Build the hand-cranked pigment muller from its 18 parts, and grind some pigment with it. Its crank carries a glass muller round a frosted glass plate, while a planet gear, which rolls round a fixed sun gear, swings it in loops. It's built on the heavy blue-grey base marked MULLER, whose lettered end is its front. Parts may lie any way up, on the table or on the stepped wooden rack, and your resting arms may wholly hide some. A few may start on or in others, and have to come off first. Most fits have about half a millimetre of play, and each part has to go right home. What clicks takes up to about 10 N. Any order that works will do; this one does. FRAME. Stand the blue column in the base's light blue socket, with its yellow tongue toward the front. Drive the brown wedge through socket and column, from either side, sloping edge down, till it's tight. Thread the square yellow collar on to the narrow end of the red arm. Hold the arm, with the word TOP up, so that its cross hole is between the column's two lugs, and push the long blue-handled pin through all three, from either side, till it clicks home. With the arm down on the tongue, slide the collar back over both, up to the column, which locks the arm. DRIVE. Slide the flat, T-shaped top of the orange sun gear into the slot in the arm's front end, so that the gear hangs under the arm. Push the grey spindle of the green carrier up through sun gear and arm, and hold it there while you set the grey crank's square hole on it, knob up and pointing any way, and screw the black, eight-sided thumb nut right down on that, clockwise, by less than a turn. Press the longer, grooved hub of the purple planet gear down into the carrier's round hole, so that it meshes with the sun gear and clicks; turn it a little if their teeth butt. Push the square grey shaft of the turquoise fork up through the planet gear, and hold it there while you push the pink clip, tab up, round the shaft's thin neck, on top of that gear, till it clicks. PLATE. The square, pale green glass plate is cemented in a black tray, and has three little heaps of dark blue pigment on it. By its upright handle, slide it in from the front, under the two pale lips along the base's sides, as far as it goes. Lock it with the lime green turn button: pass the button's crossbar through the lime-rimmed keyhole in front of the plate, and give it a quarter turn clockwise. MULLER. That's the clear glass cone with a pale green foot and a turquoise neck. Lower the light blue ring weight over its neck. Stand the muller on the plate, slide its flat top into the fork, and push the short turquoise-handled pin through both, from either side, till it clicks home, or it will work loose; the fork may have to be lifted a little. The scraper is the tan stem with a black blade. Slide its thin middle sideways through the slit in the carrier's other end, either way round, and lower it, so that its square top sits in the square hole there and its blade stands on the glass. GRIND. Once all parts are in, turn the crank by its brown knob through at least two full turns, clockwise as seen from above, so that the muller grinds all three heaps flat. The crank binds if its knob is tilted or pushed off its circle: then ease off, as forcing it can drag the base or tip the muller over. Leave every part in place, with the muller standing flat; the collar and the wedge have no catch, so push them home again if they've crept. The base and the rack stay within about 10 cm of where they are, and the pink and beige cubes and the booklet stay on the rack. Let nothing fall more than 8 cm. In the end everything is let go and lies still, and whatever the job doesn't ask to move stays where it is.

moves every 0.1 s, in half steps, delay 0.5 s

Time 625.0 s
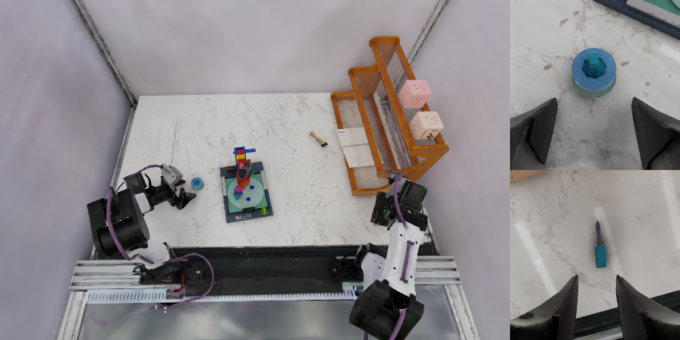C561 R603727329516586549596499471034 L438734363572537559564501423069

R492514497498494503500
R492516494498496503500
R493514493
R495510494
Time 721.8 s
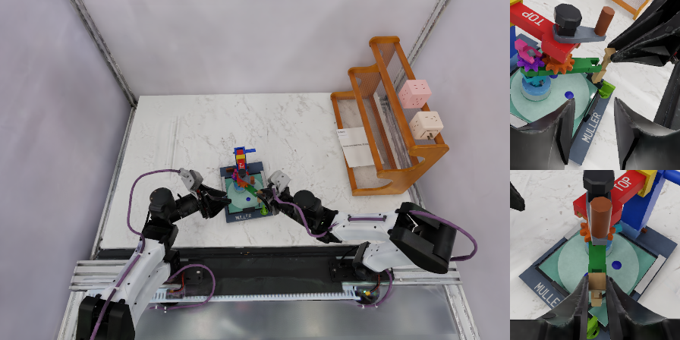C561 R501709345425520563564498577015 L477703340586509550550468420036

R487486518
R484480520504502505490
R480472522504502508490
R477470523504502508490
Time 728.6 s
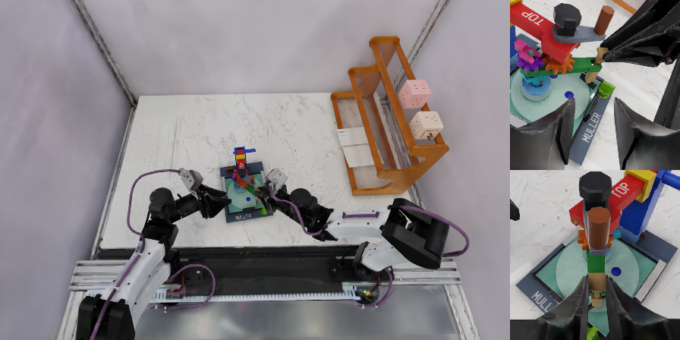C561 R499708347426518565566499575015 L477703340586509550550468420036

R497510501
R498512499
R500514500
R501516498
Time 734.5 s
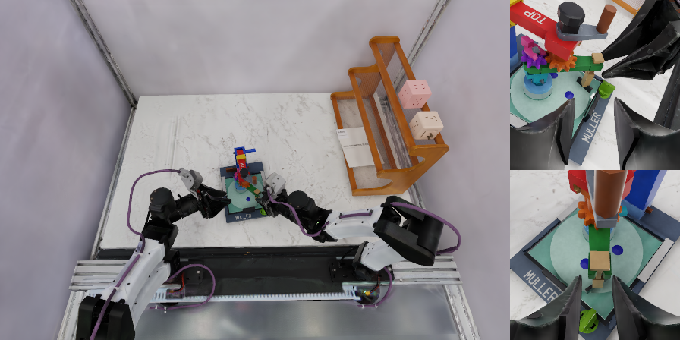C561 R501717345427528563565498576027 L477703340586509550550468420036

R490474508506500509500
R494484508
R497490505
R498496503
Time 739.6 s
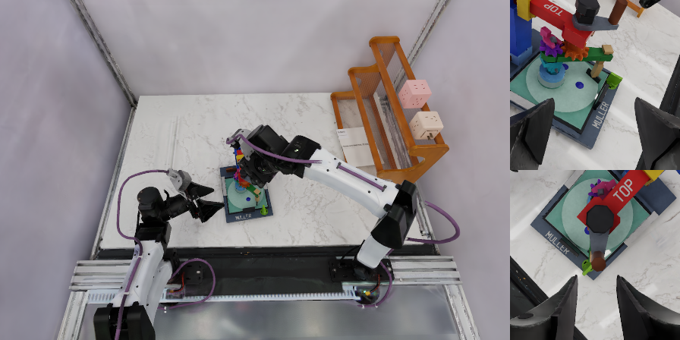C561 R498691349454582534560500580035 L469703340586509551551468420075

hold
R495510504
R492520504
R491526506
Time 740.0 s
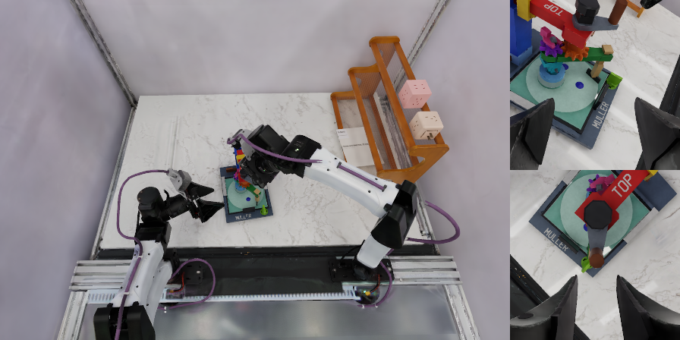C561 R499691349454582534560500580035 L469703340586509551551468420075

R489528505
R491534506
R491538506
R488540506
R488540506
R488538506
R492534504
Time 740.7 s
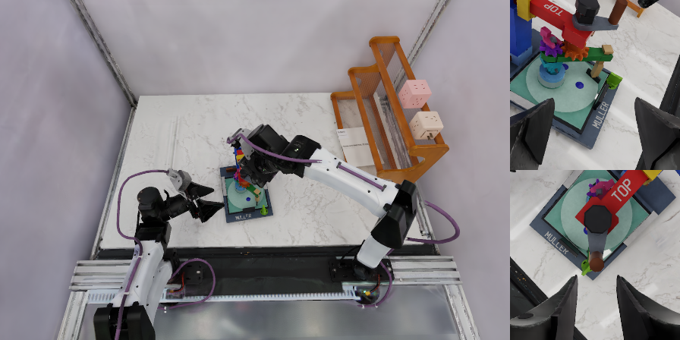C561 R498692349453581535560500580035 L469703340586509551551468420075

R496528502
R497524501
R500524500
R500524500
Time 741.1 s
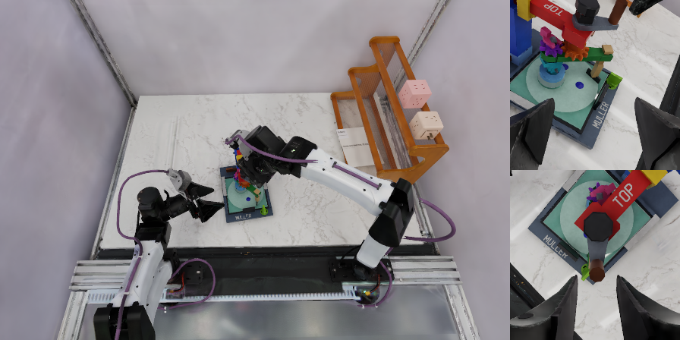C561 R496694350454582534560501580035 L469703340586509551551468420075

R500524500
R501520498
R500510500
hold
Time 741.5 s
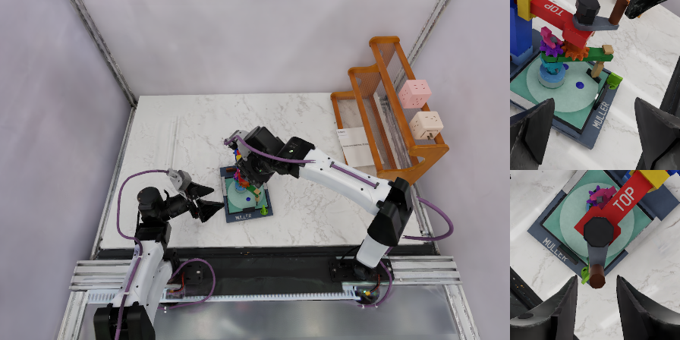C561 R496695351453581534560501580035 L469703340586509551551468420075

hold
hold
hold
R501502498500498500464
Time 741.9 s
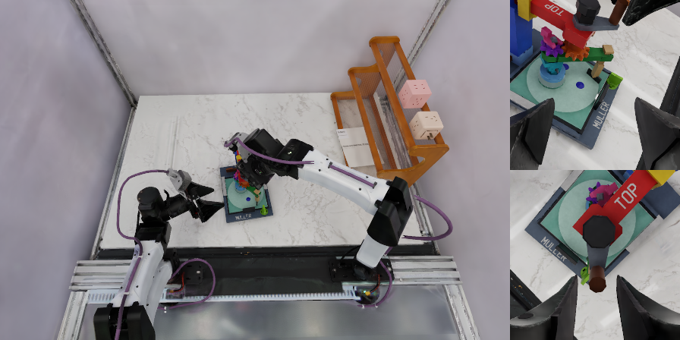C561 R496698350454582534560501580035 L469703340586509551551468420075

R501502498500498500464
R501500498500498500478
R501500498500500500487
R501500498500500500487
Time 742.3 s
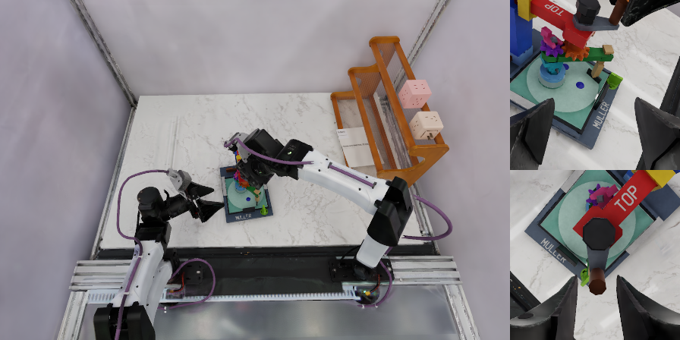C561 R496698351454582534560500580035 L469703340586509551551468420075

R501500498500500500487
hold
hold
hold
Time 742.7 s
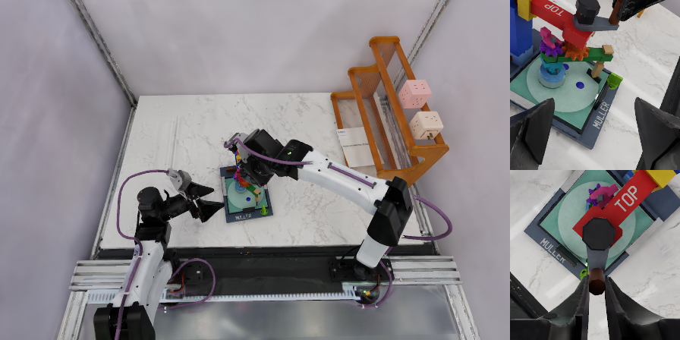C561 R496698351454582534559500580013 L469703340586509551551468420075

hold
R496500492
R487500486
R475500480
R459500474
R446500477
R435498484
R431498498496504502490
R433498512497506501490
R445498527497508501490
R451498539500510500490
R464500548500510500490
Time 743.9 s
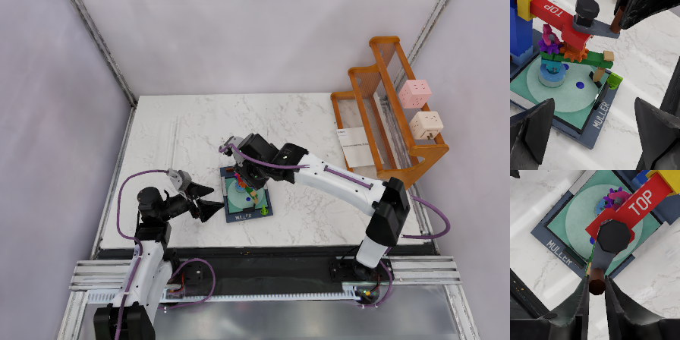C561 R490698347453582534557499582013 L469703340586509551551468420075

R473500552498508499490
R486500559498508499490
R497500561498506499490
R510500563
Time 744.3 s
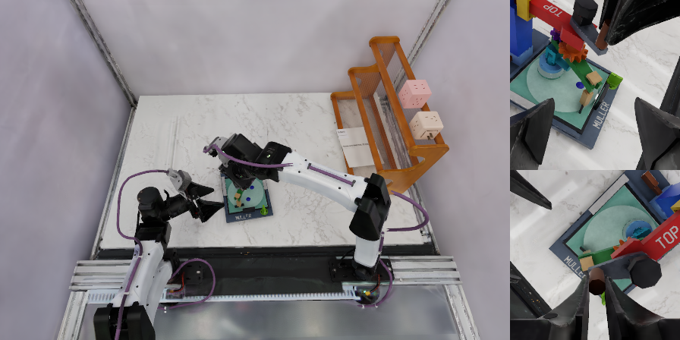C561 R481698349452582532556501583013 L469703340586509551551468420075

R522502564
R534502560
R545502558502504494490
R555504548502502494490
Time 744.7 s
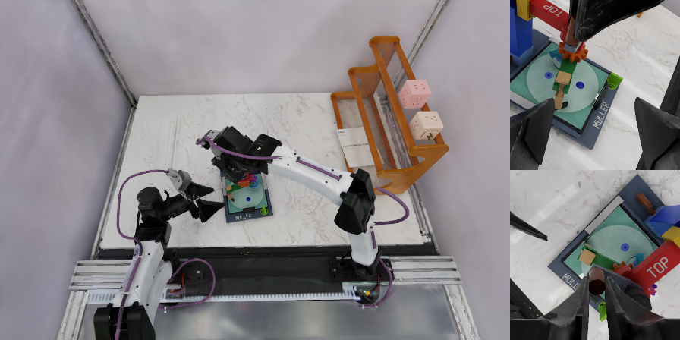C561 R476698356452581533558502581013 L469703340586509551551468420075

R561504538502502494490
R566504521502502494490
R568504511500502493490
R558504501498502492490
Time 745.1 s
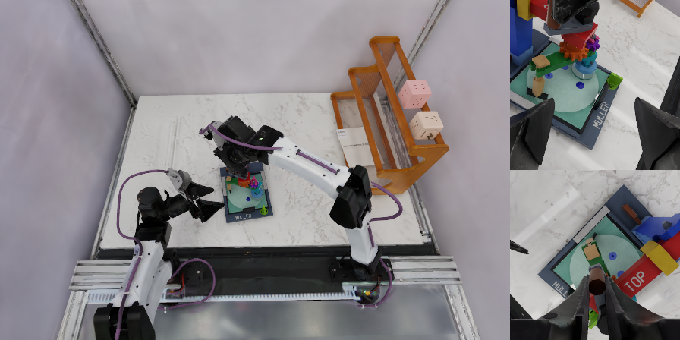C561 R479697363451581533559503581013 L469703340586509551551468420075

R552504492498500492490
R545502485498500492490
R543502481498500492490
R539504479497500491490
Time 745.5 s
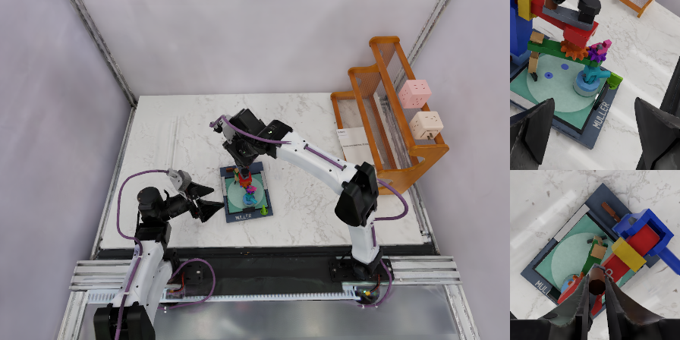C561 R485698368450580534559503581013 L469703340586509551551468420075

R538504477494500491490
R534504475494500491490
R534504472494500491490
R533504470494500491490
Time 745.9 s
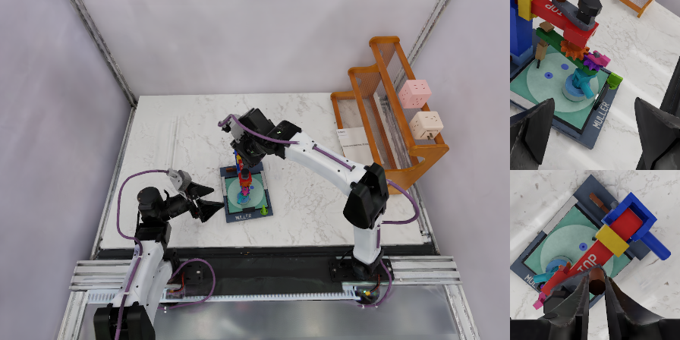C561 R490698368450579535559501580013 L469703340586509551551468420075

R528502473494500491490
R523502477493500493490
R520502482495500494490
R520502482495500494490
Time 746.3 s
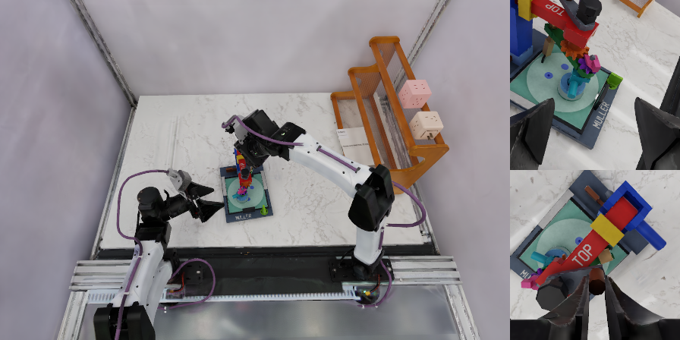C561 R493698367451579536560500580013 L469703340586509551551468420075

R518502481495500494490
R518502481493500493490
R517502483493500493490
R515502486495500494490
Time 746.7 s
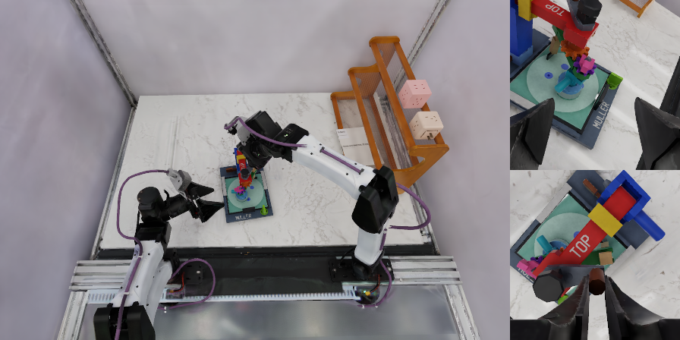C561 R494698366452580536560500580013 L469703340586509551551468420075

R512502489496500495490
R508502491
R502500497
hold
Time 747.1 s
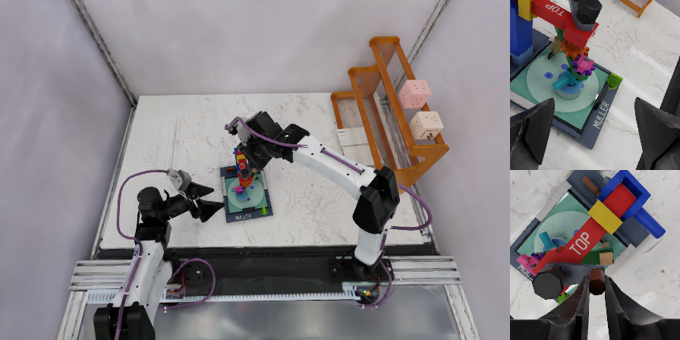C561 R495698365452580536560500580013 L469703340586509551551468420075

hold
hold
R501500491
R504500481
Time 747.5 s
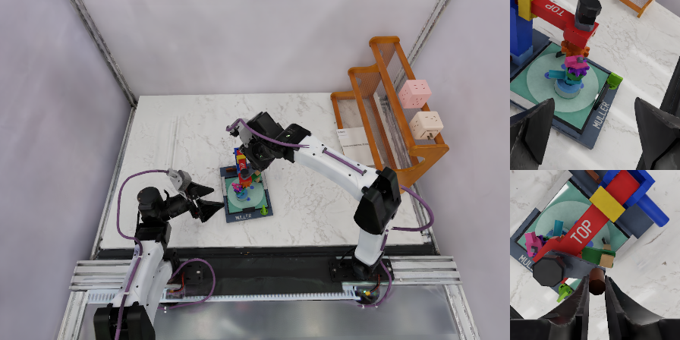C561 R497698364454582534560501580013 L469703340586509551551468420075

R508500464
R509500448
R498500443
R487502442
R471502451
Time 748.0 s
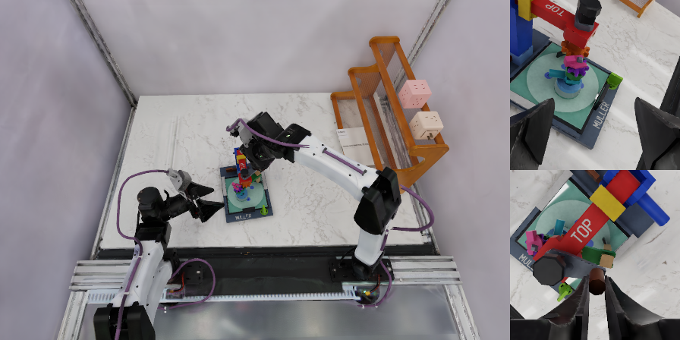C561 R497698363454582534560501580013 L469703340586509551551468420075

R461502454499506504490
R450502463498506506490
R441500469498504506490
R432500482497504508490
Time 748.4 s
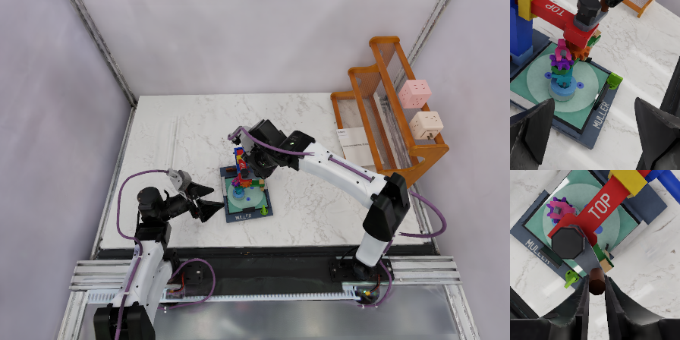C561 R498698355455583533558499582013 L469703340586509551551468420075

R422498492497504508490
R417498508496504509490
R413500520498502510490
R417500539501504513490
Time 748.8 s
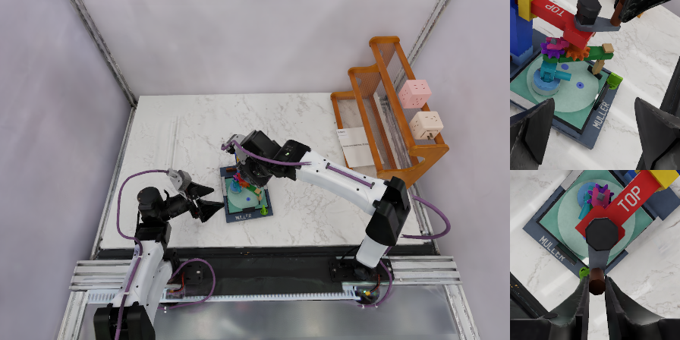C561 R494698349456583535559497581013 L469703340586509551551468420075

R424500554504504512490
R435500572505506513490
R449500584506506512490
R471500592508506510490
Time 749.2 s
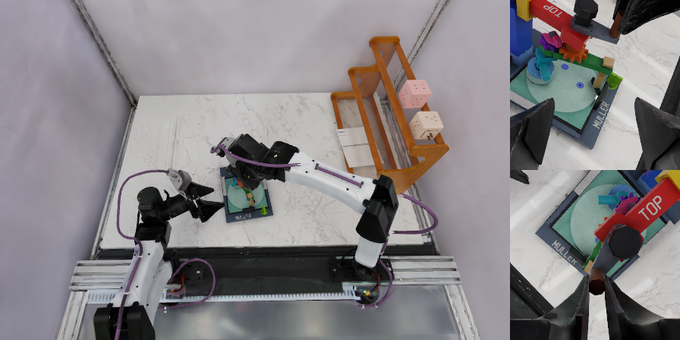C561 R487698347458585532558498581013 L469703340586509551551468420075

R489500600509506508490
R510500597511506505490
R523500594512504504490
R536500581512504504490
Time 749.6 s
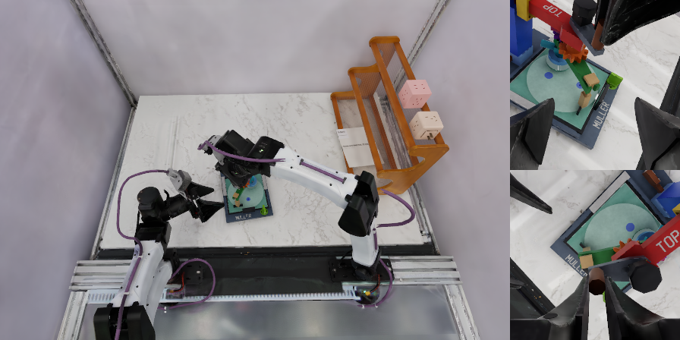C561 R479698350456585529557502582013 L469703340586509551551468420075

R551502574513504499490
R568504564512504496490
R581504549512506494490
R587502526510504492490
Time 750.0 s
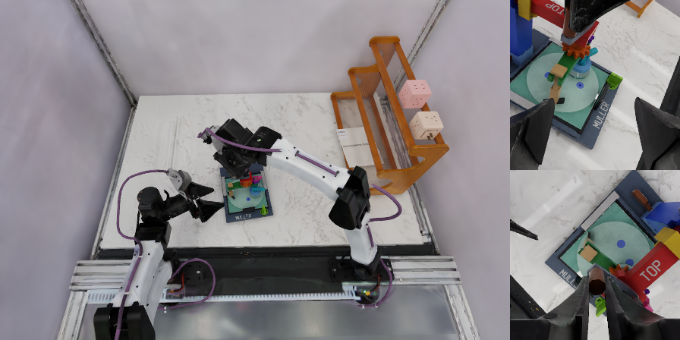C561 R479698358452583528558505581013 L469703340586509551551468420075

R586504499504502491490
R570502469501500491490
R552502453
R529502447
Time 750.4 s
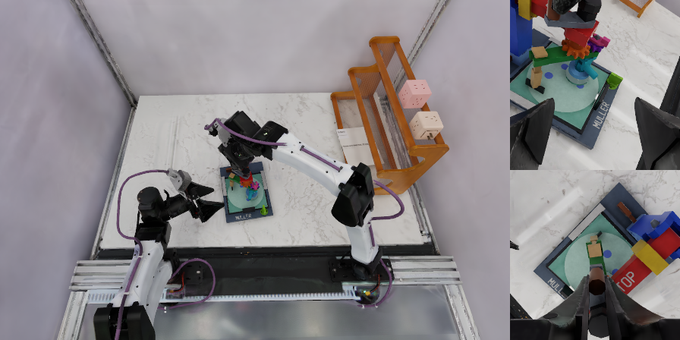C561 R482697366449580532558505581013 L469703340586509551551468420075

R513502446
R496502446
R486502446
R472502449
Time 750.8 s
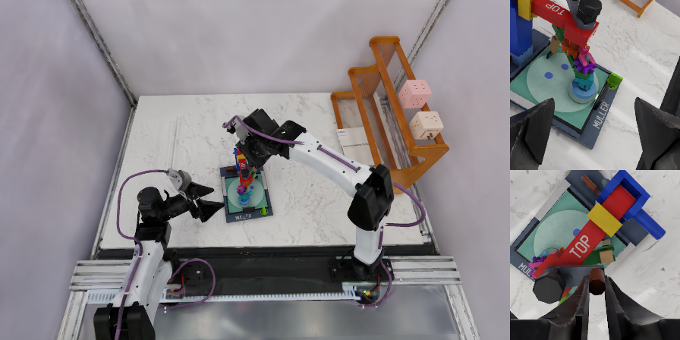C561 R496698364455582534561500579013 L469703340586509551551468420075

R463502452501504506490
R449502457498506506490
R440502461497504508490
R431500474497504508490
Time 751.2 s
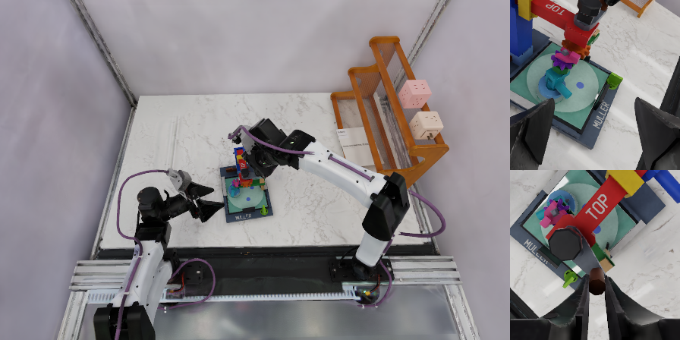C561 R499698356455583533558499581013 L469703340586509551551468420075

R423498488496504509490
R417498503496504509490
R413498517498504510490
R419498536499504512490
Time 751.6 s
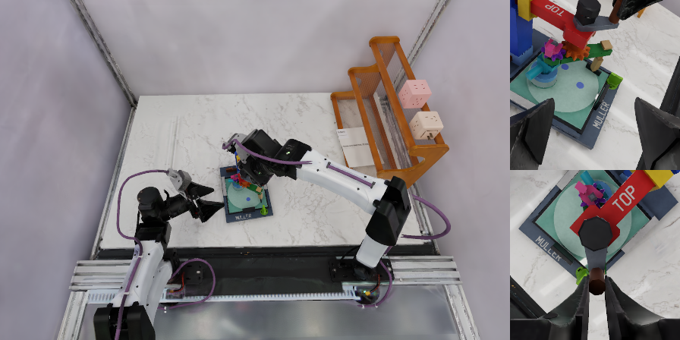C561 R495698349456583535559497581013 L469703340586509551551468420075

R421500550501504513490
R436500568504504512490
R449500577506506512490
R468500588508506510490
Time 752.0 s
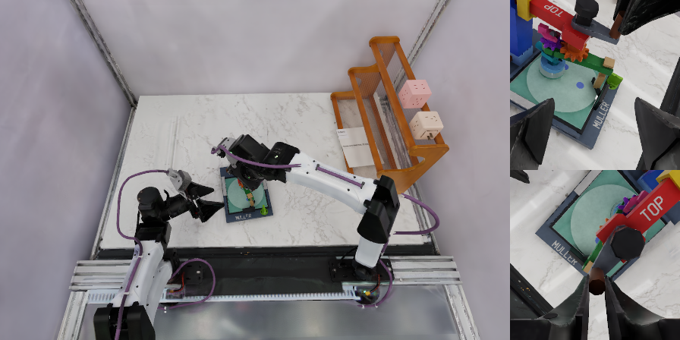C561 R488698347457584533558498581013 L469703340586509551551468420075

R485500595509506508490
R504500596508506506490
R519502596509504504490
R533502586510504502490
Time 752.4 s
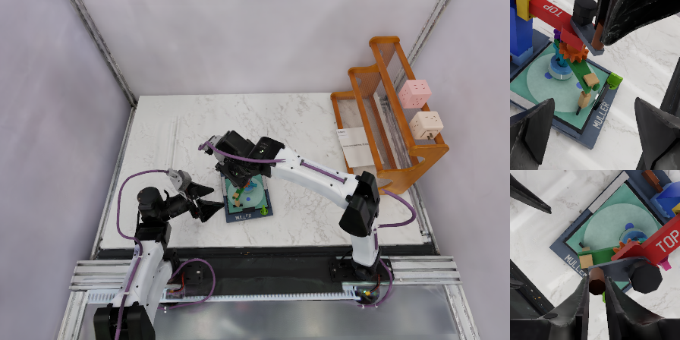C561 R480698350456585530557501582013 L469703340586509551551468420075

R546502578513504499490
R563504568514504497490
R578506556513506495490
R591506541513508492490
